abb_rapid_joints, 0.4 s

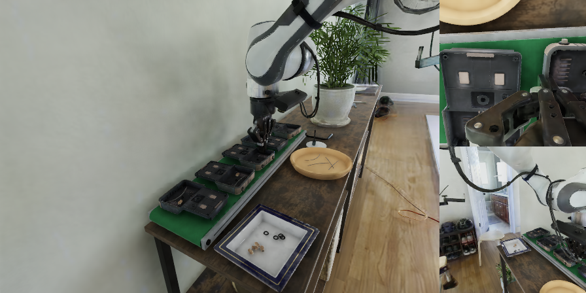R joints -9 41 -4 -92 3 134 -12, 677 -151 65, 0 0 -100, 7 100 0, 4. Camera 380 463 390, 55 -73 -42, -82 -57 -7
MoveAbsJ [-9.2,40.5,-4.0,-92.0,3.3,133.7,-11.7], vmax, fine, tool0;
g_MoveTo 3.5;

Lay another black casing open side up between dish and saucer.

MoveAbsJ [-8.6,34.4,-4.4,-95.4,2.6,130.6,-11.3], vmax, fine, tool0;
g_MoveTo 0.3;
